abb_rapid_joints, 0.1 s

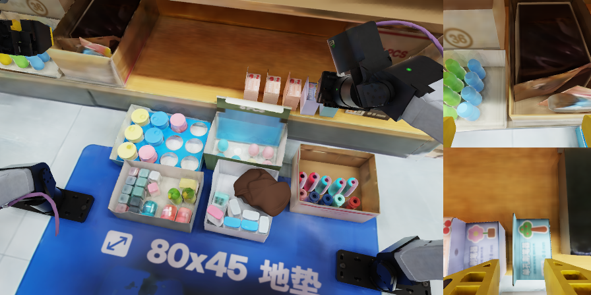R joints 39 83 73 -46 22 30, 326 -217 210, 64 4 -77, 4 -100 -2, 29. L joints 18 52 64 -49 14 10, 272 445 298, 82 0 -58, 0 -100 0, 93. Camera -125 -59 703, 46 10 -88, 21 -98 0
T_ROB_R: MoveAbsJ [38.7,83.1,73.5,-46.0,21.7,29.9], vmax, fine, tool0;
T_ROB_R: g_MoveTo 29.3;
T_ROB_L: MoveAbsJ [17.8,52.0,64.5,-48.7,14.2,10.3], vmax, fine, tool0;
T_ROB_L: g_MoveTo 93.0;

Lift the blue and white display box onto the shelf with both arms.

T_ROB_R: MoveAbsJ [41.4,77.4,71.4,-48.2,23.7,32.2], vmax, fine, tool0;
T_ROB_R: g_MoveTo 29.4;
T_ROB_L: MoveAbsJ [15.0,50.9,63.2,-49.7,11.9,8.4], vmax, fine, tool0;
T_ROB_L: g_MoveTo 51.4;
